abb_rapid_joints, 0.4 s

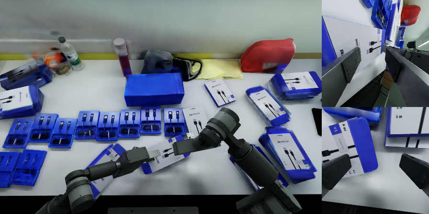R joints 153 -95 41 60 -143 100 35, 451 -171 48, 16 3 -99, 18 -98 0, 86. L joints -98 -96 142 -104 -16 58 -75, 417 -20 66, 33 -77 -55, 21 -50 84, 42. Camera 259 -46 800, 47 0 -89, -1 -100 0
T_ROB_R: MoveAbsJ [153.0,-95.3,40.9,59.5,-142.8,99.8,35.2], vmax, fine, tool0;
T_ROB_R: g_MoveTo 86.0;
T_ROB_L: MoveAbsJ [-97.9,-95.8,141.9,-103.5,-16.1,57.7,-75.2], vmax, fine, tool0;
T_ROB_L: g_MoveTo 41.6;

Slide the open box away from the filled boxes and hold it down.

T_ROB_R: MoveAbsJ [152.4,-94.9,40.7,60.2,-143.1,99.3,35.2], vmax, fine, tool0;
T_ROB_L: MoveAbsJ [-97.8,-95.7,142.2,-103.1,-15.8,57.1,-75.1], vmax, fine, tool0;
T_ROB_L: g_MoveTo 40.0;
